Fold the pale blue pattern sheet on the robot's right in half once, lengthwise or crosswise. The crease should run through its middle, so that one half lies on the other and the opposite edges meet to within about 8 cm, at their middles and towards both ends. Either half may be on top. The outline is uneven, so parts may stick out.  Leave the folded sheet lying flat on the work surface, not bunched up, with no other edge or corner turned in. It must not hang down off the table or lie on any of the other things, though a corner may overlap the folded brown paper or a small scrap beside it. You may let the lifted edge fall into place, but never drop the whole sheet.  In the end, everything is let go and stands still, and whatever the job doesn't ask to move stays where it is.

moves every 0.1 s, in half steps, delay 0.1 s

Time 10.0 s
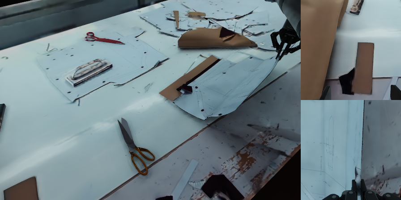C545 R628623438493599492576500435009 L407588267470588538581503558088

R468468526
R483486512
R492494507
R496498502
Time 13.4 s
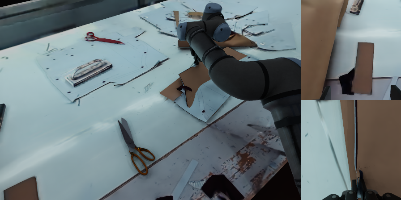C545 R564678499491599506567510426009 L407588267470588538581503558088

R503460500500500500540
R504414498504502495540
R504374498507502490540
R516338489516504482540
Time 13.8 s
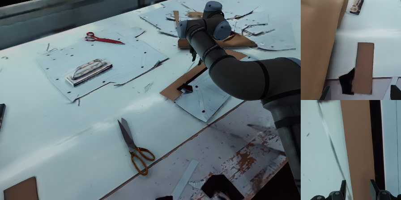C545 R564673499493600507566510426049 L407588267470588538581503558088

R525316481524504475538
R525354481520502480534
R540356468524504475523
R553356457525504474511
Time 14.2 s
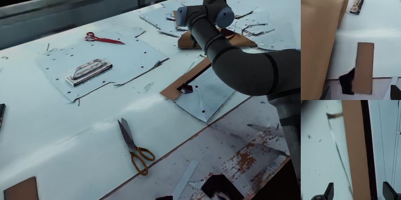C545 R566655497500599514566510426081 L407588267470588538581503558088

R571352441529504469500
R560382448522504474500
R570382438524504473500
R579382430524504473500
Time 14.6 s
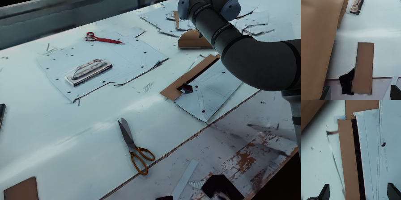C545 R574638491513596525566510426087 L407588267470588538581503558088

R591374421526504472500
R574400433521502479500
R552428452514502485500
R530458470509500492500
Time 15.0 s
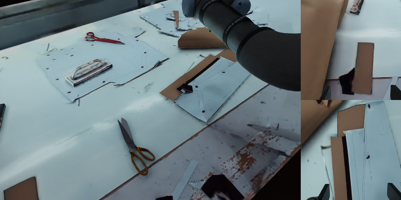C545 R582627484522592533566510426087 L407588267470588538581503558088

R517476485
R509486492
R505490496
R502494497
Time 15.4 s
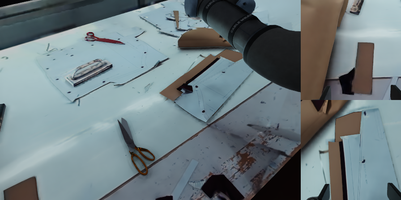C545 R585623481525590535567510426087 L407588267470588538581503558088

R501496498
hold
hold
hold
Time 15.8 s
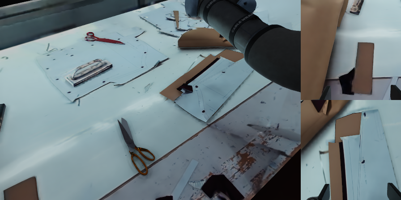C545 R585622481525590535567511426087 L407588267470588538581503558088

hold
hold
hold
hold
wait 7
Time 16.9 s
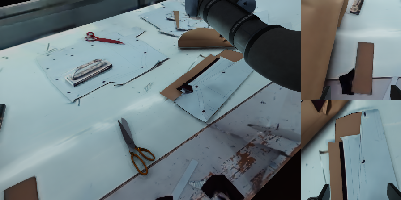C545 R585622481525590535567511426087 L407588267470588538581503558088

done
